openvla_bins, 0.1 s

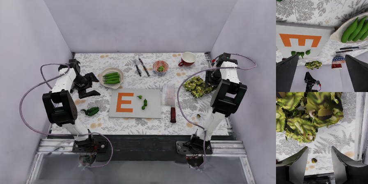R 461 -26 989, 5 35 93, 97 21 -13, 44. L -259 -26 965, 28 39 88, -22 -86 46, 93. Camera 934, -2 -53 -85

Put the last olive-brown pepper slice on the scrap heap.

124 139 124 125 130 134 121 128 128 128 128 128 128 254
